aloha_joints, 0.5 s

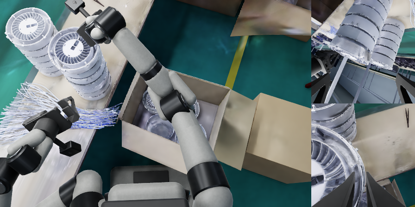R joints -68 -19 -19 -69 30 87 -9, 554 178 313, 41 46 -79, 74 -67 0, 15. L joints 41 74 127 -139 32 -37 -92, 275 241 363, 79 -2 -62, -29 88 -39, 89. Camera 30 -23 1075, 32 -1 -95, -4 -100 0
[0.722, 1.297, 2.223, -2.425, 0.557, -0.644, -1.599, 0.99, -1.191, -0.334, -0.332, -1.201, 0.519, 1.522, -0.149, 0.17]

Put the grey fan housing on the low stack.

[0.722, 1.297, 2.223, -2.425, 0.557, -0.644, -1.599, 0.99, -1.284, -0.324, -0.319, -1.128, 0.519, 1.511, -0.213, 0.18]
